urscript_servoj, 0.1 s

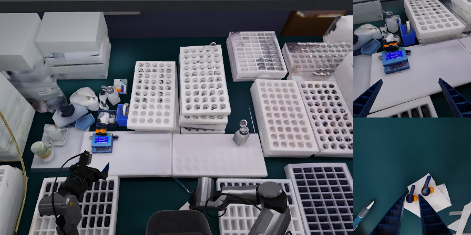R joints -64 -54 90 -111 121 -58 -94, 268 -115 4, 1 12 -99, -100 9 0, 25. L joints -6 18 29 -126 -134 -80 -68, 437 317 218, 80 -21 -57, -26 -97 0, 101. Camera 46 -15 1302, 49 -3 -87, -3 -100 2
servoj([-1.1112, -0.9448, 1.5685, -1.9344, 2.1092, -1.0098, -1.6409]) # right
rq_move(193) # right
servoj([-0.1062, 0.3144, 0.5123, -2.1956, -2.3311, -1.3987, -1.1858]) # left
rq_move(0) # left

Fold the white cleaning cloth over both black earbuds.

servoj([-1.1133, -0.9472, 1.5664, -1.9363, 2.1074, -1.0108, -1.6388]) # right
rq_move(168) # right
